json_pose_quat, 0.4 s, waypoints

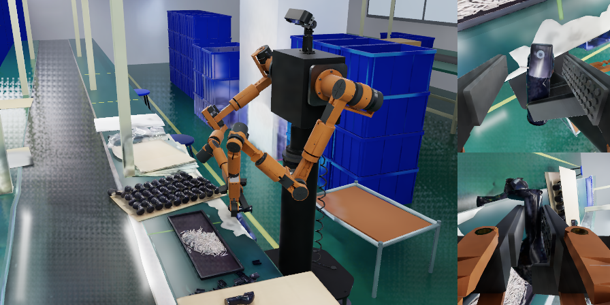R 347 213 121, -8 88 -48, 23 48 85, 16. L 394 214 124, -14 -40 -91, -27 -87 42, 53. Camera 940 1679 915, -32 -88 -34, -94 34 0
{"right": {"position": [0.347, 0.213, 0.121], "rotation": [0.093, -0.078, -0.856, -0.503], "gripper": 0.016}, "left": {"position": [0.394, 0.214, 0.124], "rotation": [0.213, 0.965, -0.149, -0.042], "gripper": 0.053}}

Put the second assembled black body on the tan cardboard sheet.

{"right": {"position": [0.351, 0.212, 0.118], "rotation": [0.089, -0.077, -0.857, -0.502], "gripper": 0.000}, "left": {"position": [0.388, 0.205, 0.115], "rotation": [0.190, 0.969, -0.154, -0.038], "gripper": 0.055}}
